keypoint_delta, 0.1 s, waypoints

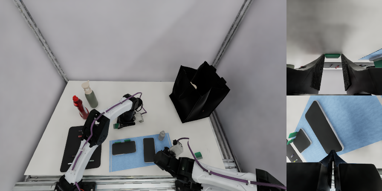R 87 797 190, -22 78 58, 72 53 -45, 0. L -141 831 403, -26 96 -8, 26 -1 -97, 37. Camera 842, 2 79 62, 100 -2 0

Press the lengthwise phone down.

R496517502494497501494497502 L505465499495501537514500466
